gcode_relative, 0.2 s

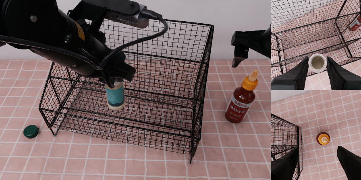R 387 -232 203, 35 -1 -94, -23 -97 -7, 74. L 335 62 235, 50 -30 -82, -51 -86 0, 34. Camera 26 12 510, 69 1 -73, 0 -100 -2

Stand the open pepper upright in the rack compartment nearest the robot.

T1 G91 G1 X2.9 Y-5.5 Z-1.0 A-0.4 B0.7 C-1.2 S74.6
T2 G91 G1 X0.0 Y0.0 Z0.0 A0.0 B0.0 C0.0 S0.0
